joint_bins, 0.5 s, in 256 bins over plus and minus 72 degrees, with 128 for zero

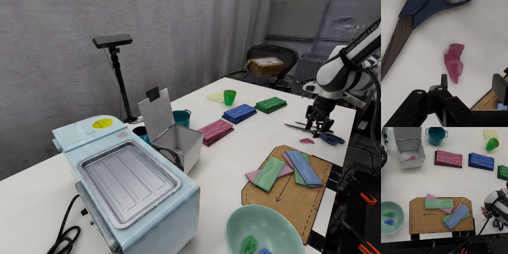R joints -3 10 -29 -144 14 151 -84, 384 -254 65, 0 4 -100, -63 78 3, 61. Camera 347 580 523, 55 -63 -55, -76 -65 0

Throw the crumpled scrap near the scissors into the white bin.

123 135 135 129 135 133 123 174
